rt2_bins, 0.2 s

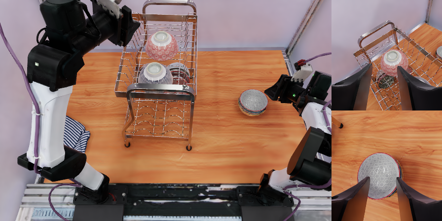R 375 -365 160, 82 31 -48, 16 -93 -32, 41. L 325 139 554, 81 -57 -12, -59 -78 -21, 42. Camera -189 30 962, 51 3 -86, 1 -100 -3

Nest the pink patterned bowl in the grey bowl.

0 129 143 135 112 115 146 133 128 128 128 128 128 128 132
